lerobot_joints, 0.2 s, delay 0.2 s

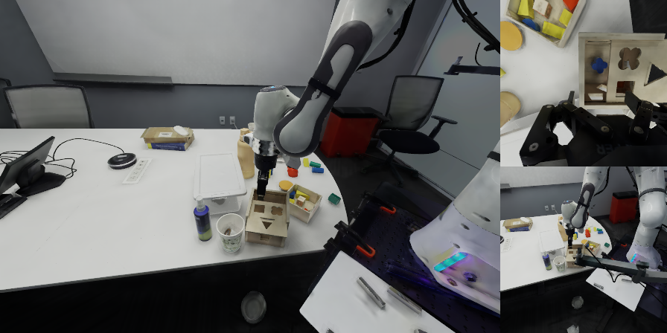R joints 5 26 9 -136 -12 162 -13, 474 140 160, -1 0 -100, -60 80 1, 88. Camera 162 524 598, 58 -59 -56, -69 -72 4
{"j1.pos": 5.0, "j2.pos": 26.5, "j3.pos": 9.2, "j4.pos": -136.1, "j5.pos": -12.4, "j6.pos": 161.9, "j7.pos": -13.3, "grip.pos": 100}

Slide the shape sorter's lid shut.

{"j1.pos": 6.5, "j2.pos": 26.9, "j3.pos": 7.8, "j4.pos": -135.5, "j5.pos": -12.4, "j6.pos": 162.4, "j7.pos": -14.0, "grip.pos": 100}
